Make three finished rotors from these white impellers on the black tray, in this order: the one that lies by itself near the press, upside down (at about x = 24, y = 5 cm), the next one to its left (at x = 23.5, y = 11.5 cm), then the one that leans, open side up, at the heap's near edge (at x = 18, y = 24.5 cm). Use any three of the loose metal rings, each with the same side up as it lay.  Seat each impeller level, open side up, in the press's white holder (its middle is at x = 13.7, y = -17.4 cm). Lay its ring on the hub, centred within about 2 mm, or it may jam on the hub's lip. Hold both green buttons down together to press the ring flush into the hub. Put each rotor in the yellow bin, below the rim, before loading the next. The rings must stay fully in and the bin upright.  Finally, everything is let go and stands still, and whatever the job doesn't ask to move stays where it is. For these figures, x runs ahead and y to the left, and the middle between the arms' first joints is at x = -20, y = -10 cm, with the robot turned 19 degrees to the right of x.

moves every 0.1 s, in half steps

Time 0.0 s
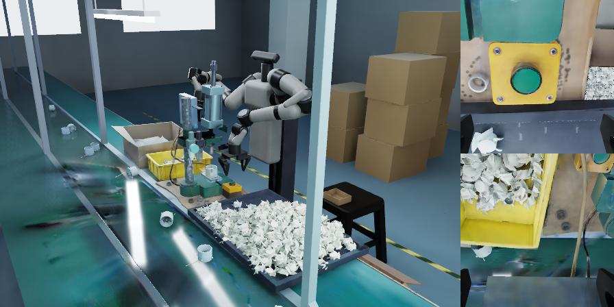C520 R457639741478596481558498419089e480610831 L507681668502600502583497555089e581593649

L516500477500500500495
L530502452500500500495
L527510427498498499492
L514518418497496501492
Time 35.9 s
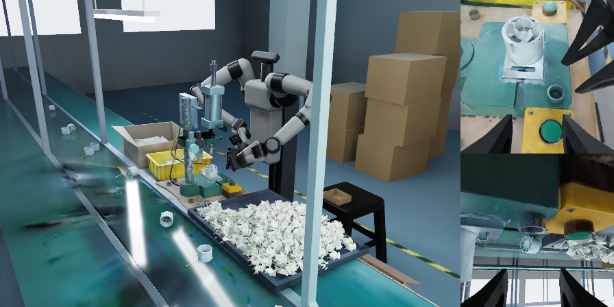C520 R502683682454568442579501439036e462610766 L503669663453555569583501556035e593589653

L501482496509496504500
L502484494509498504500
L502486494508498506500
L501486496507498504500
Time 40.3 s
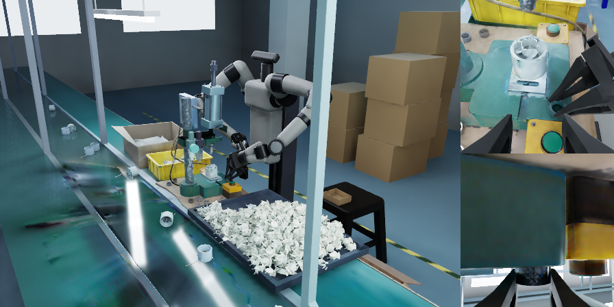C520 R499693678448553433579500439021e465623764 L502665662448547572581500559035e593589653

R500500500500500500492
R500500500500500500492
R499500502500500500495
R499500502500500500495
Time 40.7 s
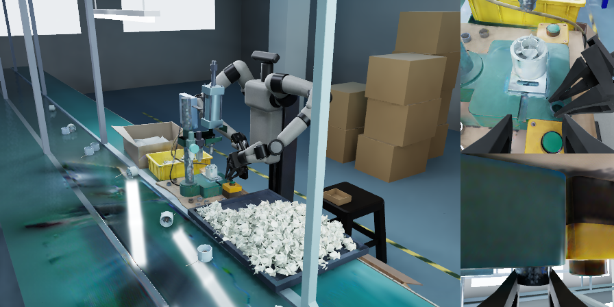C520 R499693678448553433579500439020e465623764 L502665662448547572581500559035e593589653

R500500500500500500506
hold
hold
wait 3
R501474503
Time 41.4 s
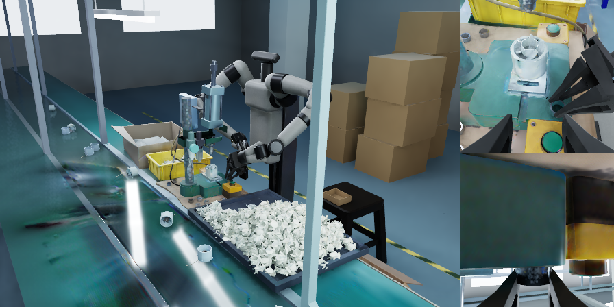C520 R499693678448553433579500439020e465623764 L502665662448547572581500559035e593589653

R499448504
R499426504
R494424506
R482426519503502502500
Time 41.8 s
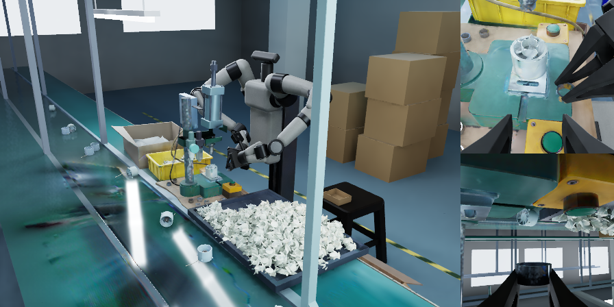C520 R500678679449553432580499439020e463613767 L502665662448547572581500559035e593589653

R470430530503504502500e486446553
R448460545503506502500e489458570
R440488549502506501500
R443502549502506501500
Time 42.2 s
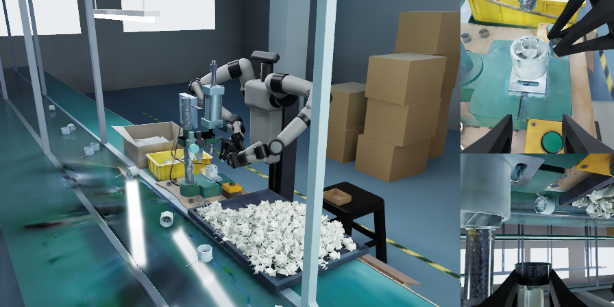C520 R490671686446554435577500436020e461605778 L502665662448547572581500559035e593589653

R466502533
R476502518
R477506513
R469510518502502501500
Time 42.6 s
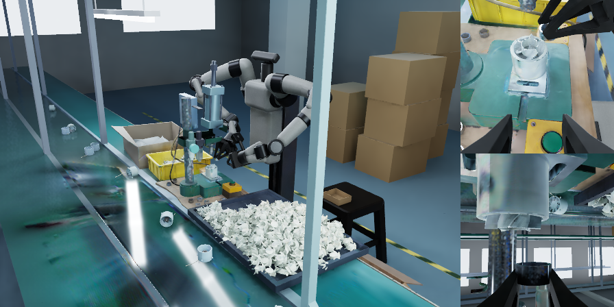C520 R485671690446553435576499436020e461602784 L502665662448547572581500559035e593589653

R473510515
R483508510
R488510504
R494514498
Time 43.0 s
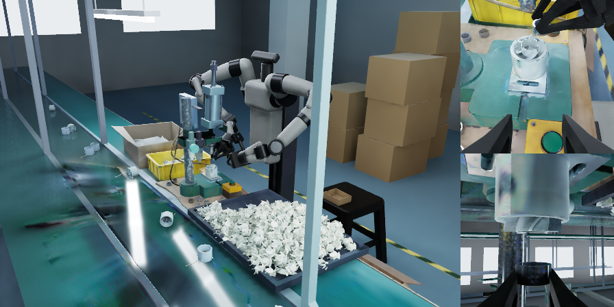C520 R482672691445553435576500435020e461601786 L502665662448547572581500559035e593589653

R494514494
R498512492
R499510490
R498510492
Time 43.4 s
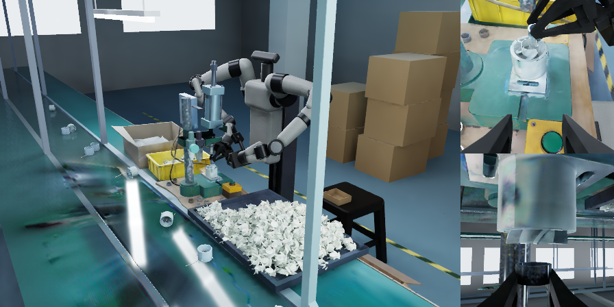C520 R480674690444553436576501435020e461602785 L502665662448547572581500559035e593589653

R500510493
R501506496
R501502496
hold
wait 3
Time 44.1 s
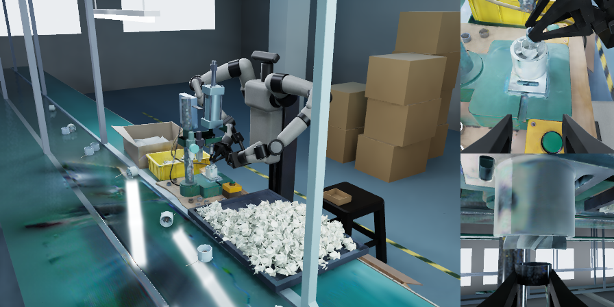C520 R480675689445553436576501435020e461603784 L502665662448547572581500559035e593589653

hold
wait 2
R498504499
R498508496
R499506497
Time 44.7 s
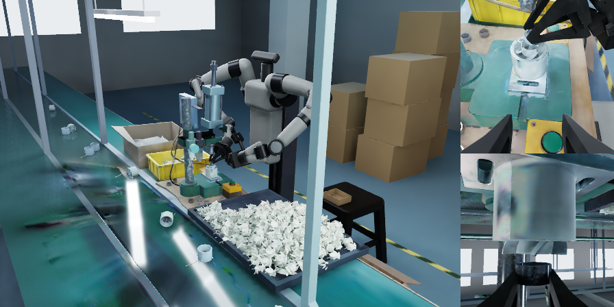C520 R480676689445553436576501435020e461603784 L502665662448547572581500559035e593589653

R499506497
R498508496
R497506498
R499506497
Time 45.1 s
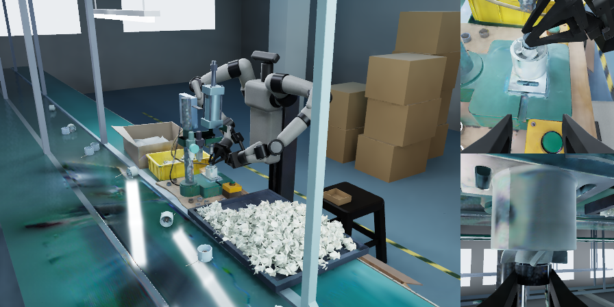C520 R479677688445554436576501435020e461604783 L502665662448547572581500559035e593589653

R498506496
R499508497
R500508500
R502504501
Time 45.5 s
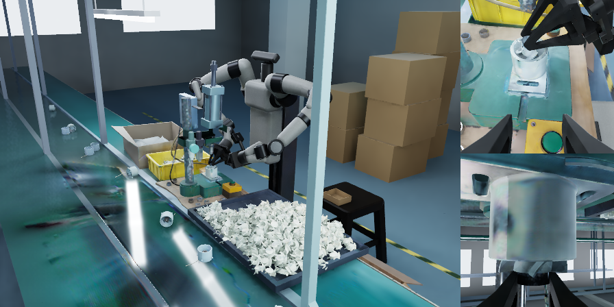C520 R479678688445554436576501435020e461605782 L502665662448547572581500559035e593589653

hold
hold
hold
R500502500500502500517 L501510506493502496495
R500502500500502500517 L499520512484504492495
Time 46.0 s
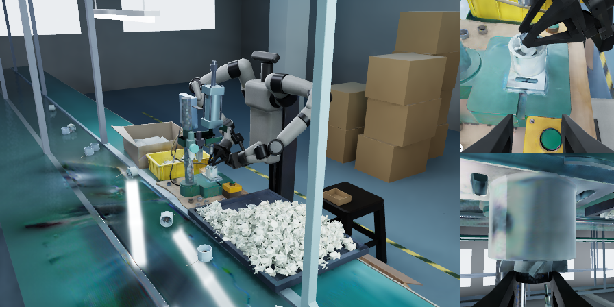C520 R479678688445554436576500435029e461605782 L503667663450550571581500558032e593588653

R502502501500500500512 L499528516476508486492
L498528518472510484492
R511488519 L499532516471510483492
R523478537501500498500 L497532519471510485492
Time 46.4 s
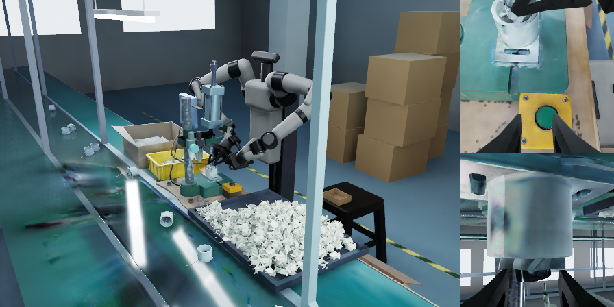C520 R481678689446554436576500435035e461604784 L504673664461569561584501554020e593587654

R518484563510500492500 L494528520475510488492
R498490571514500490500 L496524517479508488492
R489498570514498490500e517452574 L497520515481506489494
R493500546509498494500e514476551 L497512512489504495495
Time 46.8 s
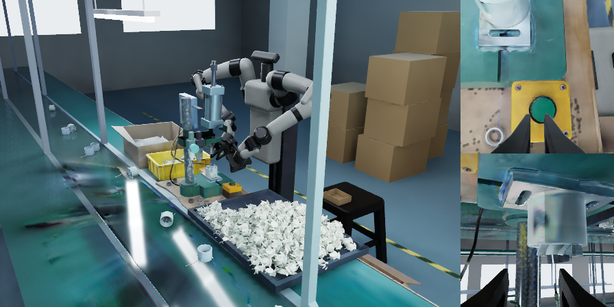C520 R482676702449562440577500436035e463596794 L504678666470580552587500550008e592587653

R494498537509500494500 L494510513491506496495
R501498534510498492500 L497514508487506494495
R499498538510498492500 L496514514487506494500
R498500532508498496500 L496510514491504496500
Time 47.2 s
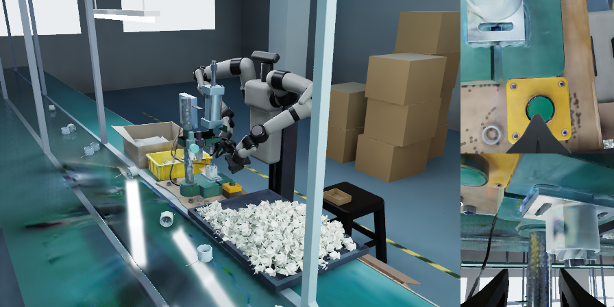C520 R481676708453567443577500437035e466592800 L504681667475585546588500547000e591587653

R499500526505498496500 L496508509492504497500
R503500521505500496500 L497506508492504497500
R501500513 L497504508
R504498505 L496506509496502499500
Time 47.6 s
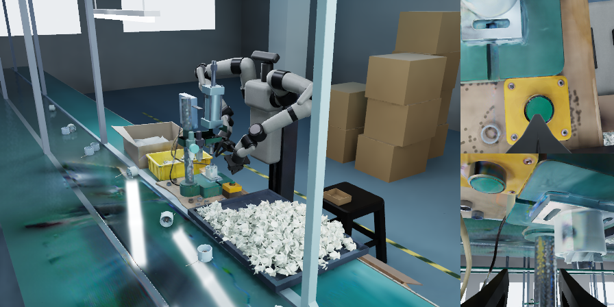C520 R481676711454569444577500436035e467589803 L504682668478588543589500546000e590588652

R502500504 L497510508492502497500
R503498502 L498510511492504494500
R504500501 L496508514491506496500
R504500501e502504508 L497508512491506496500
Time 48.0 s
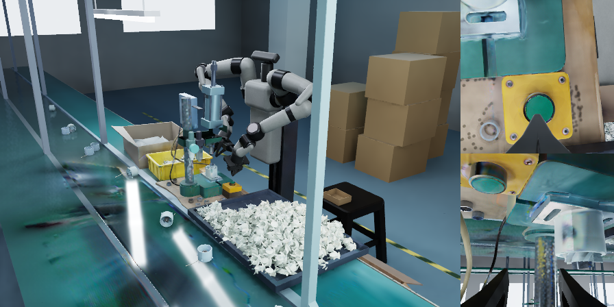C520 R481676711454570445577501437035e467589803 L504684668481591537589500545000e589588652

Re502504508 L499506512495504497500
L497502508
R498496496 L498500506
R498496496 L498500506
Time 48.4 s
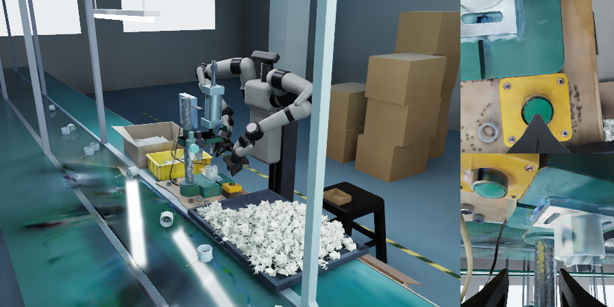C520 R481676711455570445577501437035e468590804 L504684669482592536589500545000e588589652

L498500506
L498502506
L499500504
hold
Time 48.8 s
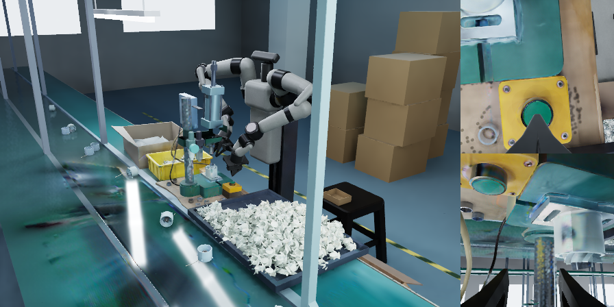C520 R481676711454570445577501437035e468590804 L504684669482592536590500544000e588589652

hold
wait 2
R489514505502508497495 L500506500
R478530512503518495495 L501512498
R468546519507528493492 L501516498
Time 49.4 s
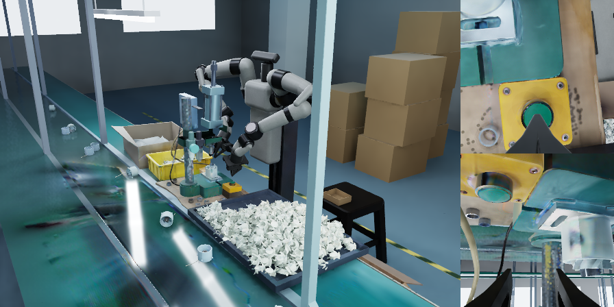C520 R479679712452572449573500431029e467592804 L504685670483592536590500543000e587589652

R464554521507534493492 L499516497
R479534510503522495492 L501514496
R486532510503518495492 L499512497
R481532511503520495492 L499514497
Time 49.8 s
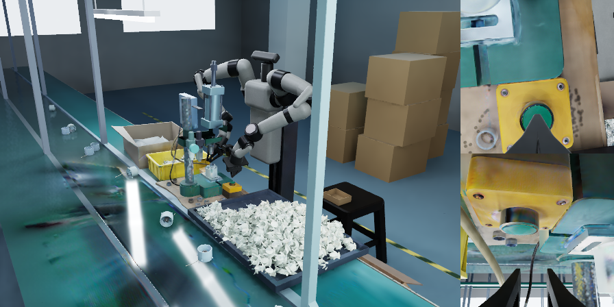C520 R474686715447575459561500421016e465598802 L504686670483592536590500543000e587590651

R481528511505518496492 L501512496
R496526507502508497494 L501520496
R500522500500504500495 L499524494
R499520502500502500495 L499522497
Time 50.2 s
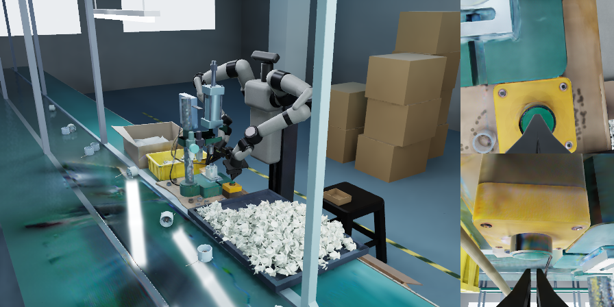C520 R473690716446576463556500417002e464602800 L504689670483592536590500543000e586592651

R500516500 L500518500
R499516502 L499516497
R500516500 L501518496
R500512500 L499514497
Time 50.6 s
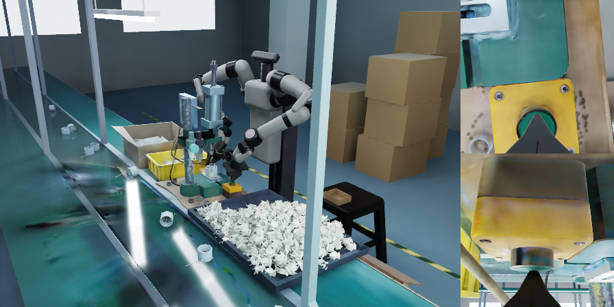C520 R473692716446576464556500417000e464603800 L504692670483592536590500543000e585594650

R500514500 L499514497
R500516500 L499516497
R500516500 L499518497
R500512500 L499516497
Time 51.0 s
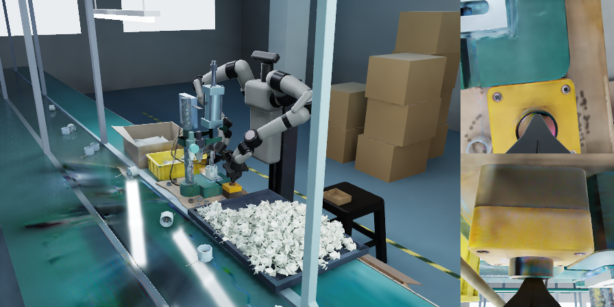C520 R473694716446576464556500417000e464604799 L504693670483592536590500543000e585594650

R502512501 L499512497
R499512502 L499510497
R501512503 L499510497
R501510503 L499510497
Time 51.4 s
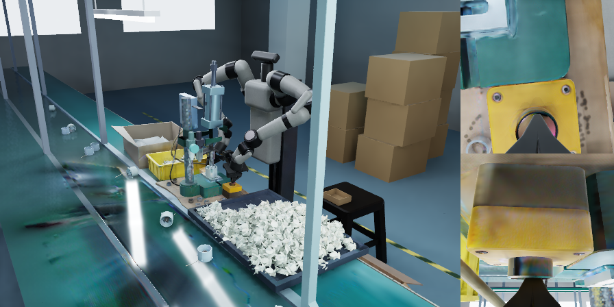C520 R473694716446576463556500417000e464604799 L504693670483592536590500543000e585594650

R501510503 L499510497
R501510503 L499510497
R499510502 L499510497
R499510502 L499510497
R501510503 L499510497
R501510503 L499510497
R501510503 L499510497
R509482497501500498540 L502482489501498503540
R519454493500498500540 L506454484501498503540
R538442480498488503540 L518450459498496499540
R537446470494480508525 L525462437494496498522
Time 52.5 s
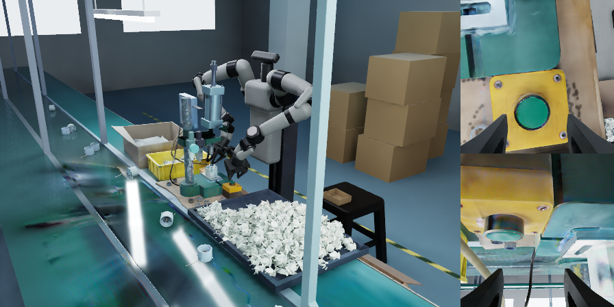C520 R477685712447574459560499420046e464601799 L506687667483591537590499543045e588590652

R538464475497480508512 L526476436494496498509
R535462463496480507500 L531494429494494498500
R532460449496478507500 L531504425494494498500
R527460446496480507500 L534512424493494496500
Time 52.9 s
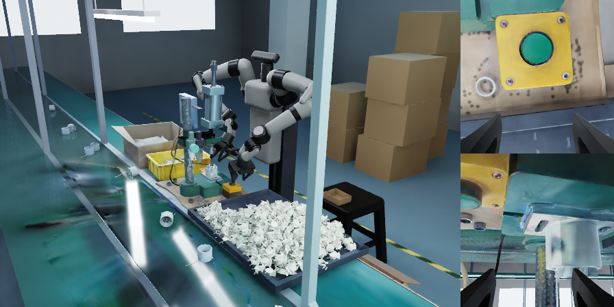C520 R483678705450571450571500429054e463599795 L511686654484593533589500545050e591586653

R512462443494486506500 L535512427493494496500
R502472446495490504500 L535514430493496496500
R496478449498492503500 L534512429493496496500
R498492470 L534510429492494497500
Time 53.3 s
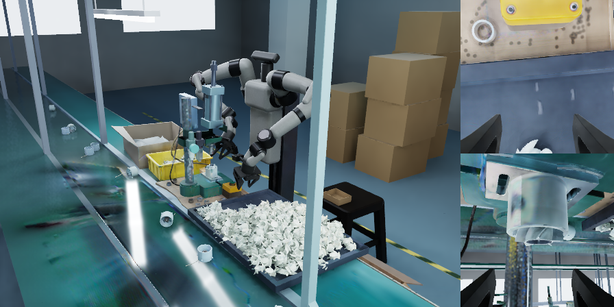C520 R484672695451567444575500434054e462598790 L517688642485595529589500546050e592586653

R501500491 L532510435494494498500
R502506501 L530510441495496497500
R501504503 L523508451
R501506503e501486488 L513504473
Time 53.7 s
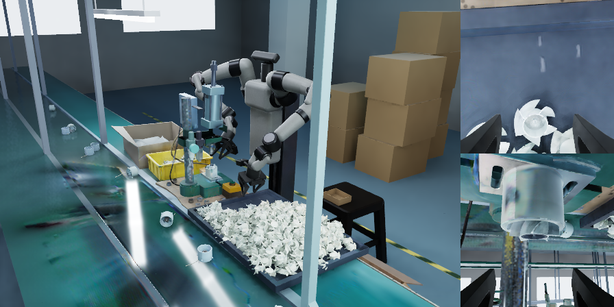C520 R484672694452567444576500435054e462598789 L522689632486596526588500548050e592587653

R501506503e502484487 L511504476497498501500
L511504476497498501500
L513504470496496499500
L510502475
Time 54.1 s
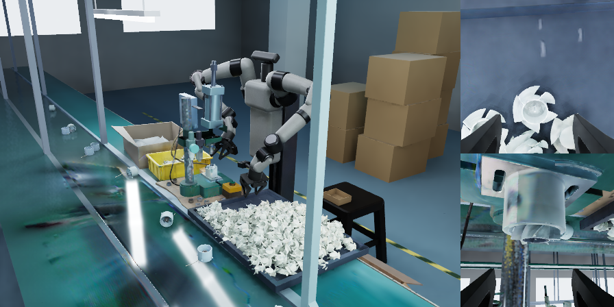C520 R484672694452567444576500435054e462596788 L523690629487596525587500549050e592587653

L506502480
L506502480
Re502484487 L505502482
Re502482487 L507502483498498499500
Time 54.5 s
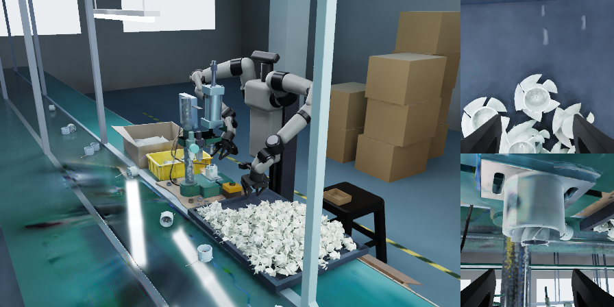C520 R484672694452568444576500435054e462595787 L525690626487596524587500549050e592587653

L507502483
L506502484
L502502489
L501502496
